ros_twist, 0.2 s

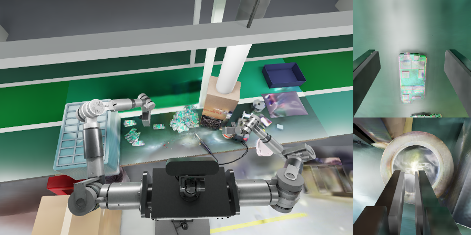R 458 -342 99, 42 -1 -91, 0 -100 1, 7. L 548 237 88, 0 -1 -100, 100 1 0, 47. Camera -100 49 1295, 49 -1 -87, -2 -100 0

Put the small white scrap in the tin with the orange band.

right_twist: {linear: {x: 0.014, y: -0.015, z: -0.002}, angular: {x: 0.00, y: 0.00, z: 0.00}}
right_gripper: {position: 0.002}
left_twist: {linear: {x: 0.000, y: 0.000, z: 0.000}, angular: {x: 0.00, y: 0.00, z: 0.00}}
left_gripper: {position: 0.047}
